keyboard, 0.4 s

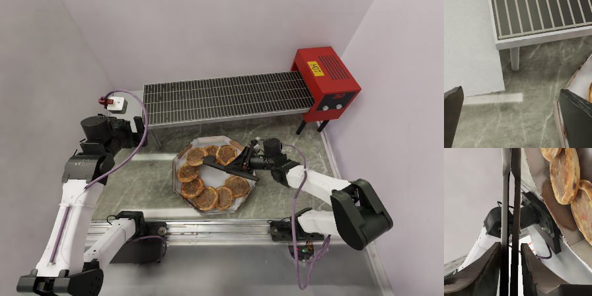R 33 703 331, -89 39 23, 33 91 -26, 18. L -301 568 405, 3 43 90, 100 0 -3, 81. Camera 856, 1 86 51, 100 -1 0

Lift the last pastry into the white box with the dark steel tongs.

R> a5 f10 w4 k1 l1 x4 L> x1
